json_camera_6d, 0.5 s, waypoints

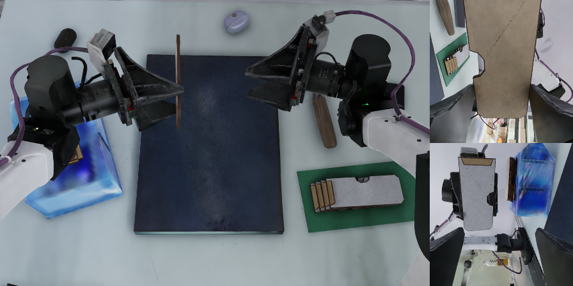R 70 -110 775, -95 -26 19, 11 31 94, 83. L -69 -76 728, 90 -32 28, 14 -39 -91, 62. Camera 880, 0 -39 -92
{"right": {"position": [0.070, -0.110, 0.775], "rotation": [0.305, -0.913, 0.270, 0.107, 0.315, 0.943], "gripper": 0.083}, "left": {"position": [-0.069, -0.076, 0.728], "rotation": [-0.404, -0.860, 0.313, 0.136, -0.395, -0.909], "gripper": 0.062}}

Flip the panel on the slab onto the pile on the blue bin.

{"right": {"position": [0.118, -0.056, 0.780], "rotation": [0.068, -0.997, -0.045, 0.388, -0.016, 0.921], "gripper": 0.084}, "left": {"position": [-0.139, -0.052, 0.737], "rotation": [-0.403, -0.881, 0.248, 0.557, -0.451, -0.697], "gripper": 0.050}}
